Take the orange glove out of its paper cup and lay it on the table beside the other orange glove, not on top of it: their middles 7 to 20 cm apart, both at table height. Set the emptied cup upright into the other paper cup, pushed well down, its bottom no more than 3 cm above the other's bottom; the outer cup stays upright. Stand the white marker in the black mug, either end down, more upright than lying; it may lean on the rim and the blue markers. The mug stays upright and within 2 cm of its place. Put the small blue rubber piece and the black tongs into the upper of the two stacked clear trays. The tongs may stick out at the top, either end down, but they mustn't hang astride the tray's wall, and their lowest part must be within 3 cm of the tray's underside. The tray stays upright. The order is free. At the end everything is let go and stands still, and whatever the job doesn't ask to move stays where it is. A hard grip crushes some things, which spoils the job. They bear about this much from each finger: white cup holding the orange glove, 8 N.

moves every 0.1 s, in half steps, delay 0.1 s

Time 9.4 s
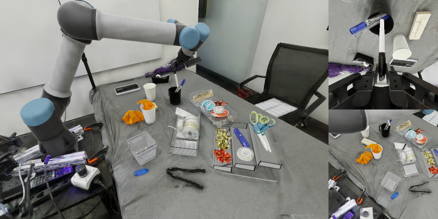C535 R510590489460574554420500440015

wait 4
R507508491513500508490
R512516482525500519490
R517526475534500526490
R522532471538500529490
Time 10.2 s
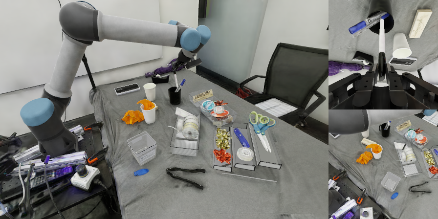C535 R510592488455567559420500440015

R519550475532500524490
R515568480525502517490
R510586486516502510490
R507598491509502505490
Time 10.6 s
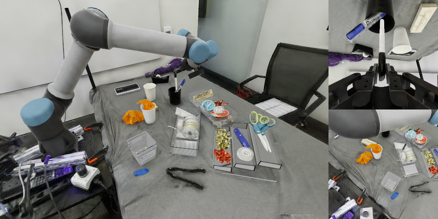C535 R512597486450556566420500440015

R505600491
R503598494
R503584494
R501570494
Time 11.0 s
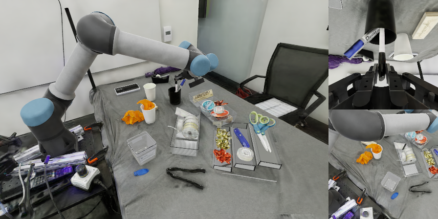C535 R512609486450555567420500440015

R501550494500500500517
R501532494500500500517
R501518494500500500517
R501510494500500500517
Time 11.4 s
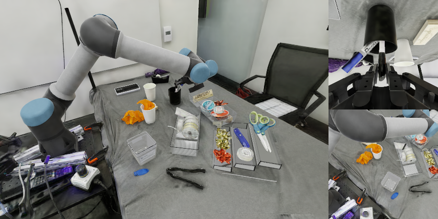C535 R513614486450555567420500440026

R501508494500500500511
R499506494
R499504496
hold
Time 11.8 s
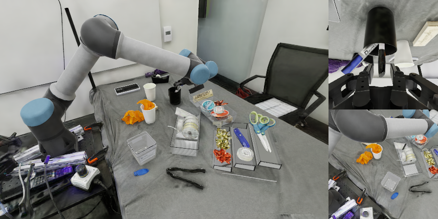C535 R513615485450555567420500440032

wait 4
R514484484491500495500
R527472464484500488500
R521458451475496481516
R514444442468490474516
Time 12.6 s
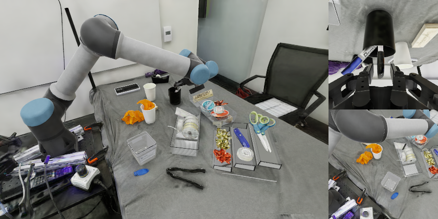C535 R514615483451558564420499439032

R470434444461476465516
R428430445456462458516
R383436446455450450500
R351444444454442446500
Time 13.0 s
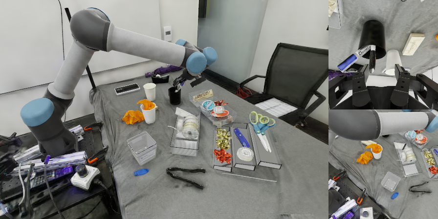C535 R509608475454575548428500431048

R332458439456436442500
R321472436459436441500
R320488428463434437500
R321502420467434434500
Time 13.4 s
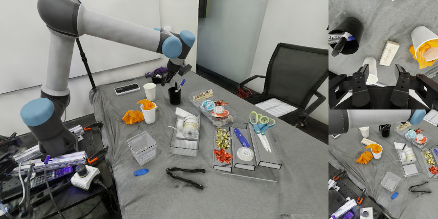C535 R489604468464591522448500415048

R337512420471440433500
R354518419475444435500
R383518431482454446500
R409514444488464455500
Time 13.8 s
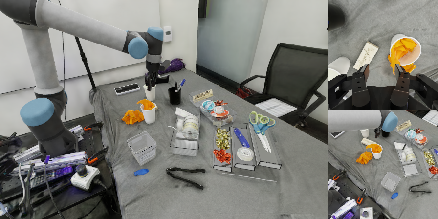C535 R470607458487599504471500404048

R440508464492476471500
R463502479495486480500
R481498491498492488500
R490496497499496494500
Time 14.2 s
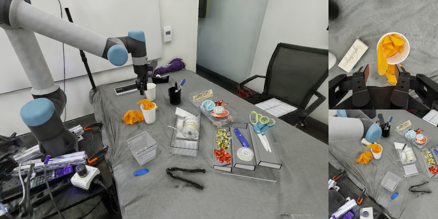C535 R463608453498600500480500402048

R494496501
R496494503
R499494504
R499496504
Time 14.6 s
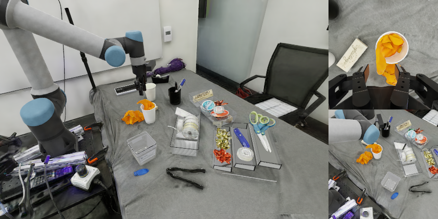C535 R463608453500600500481500402048

hold
hold
hold
hold
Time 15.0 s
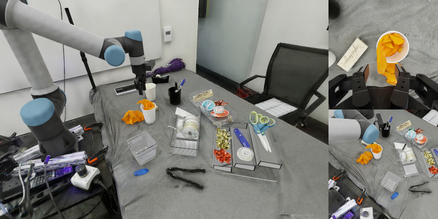C535 R463608454500600500481500402048

hold
R504528499500504500500
R504558501500508500500
R504582501500510500500
R502600502500510500500
R500592502500506502500
R498580500
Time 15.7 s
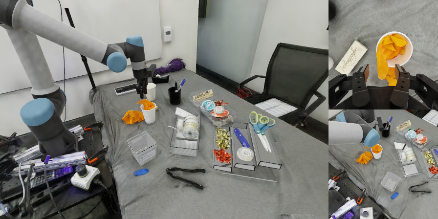C535 R463618454501600500477500403048

R498556500
R496538499
R496524499
R496516499
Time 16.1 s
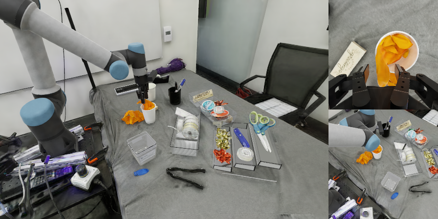C535 R463623454500600500477500403048

R496510499
R498508498
R498506498
R498504498
